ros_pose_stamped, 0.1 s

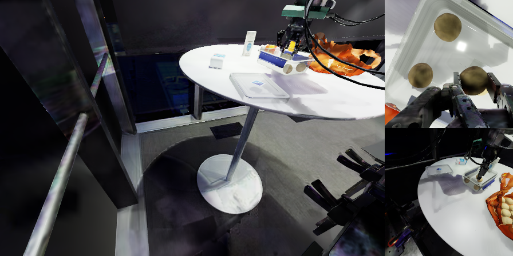R 681 -236 55, 0 0 -100, 95 32 0, 38. Camera 300 522 226, 63 -44 -64, -54 -84 4
pose: {position: {x: 0.6810, y: -0.2362, z: 0.0548}, orientation: {x: 0.583, y: 0.812, z: -0.001, w: 0.003}}
gripper: {position: 0.0377}

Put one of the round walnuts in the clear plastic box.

pose: {position: {x: 0.6786, y: -0.2350, z: 0.0550}, orientation: {x: 0.581, y: 0.814, z: -0.001, w: -0.001}}
gripper: {position: 0.0000}
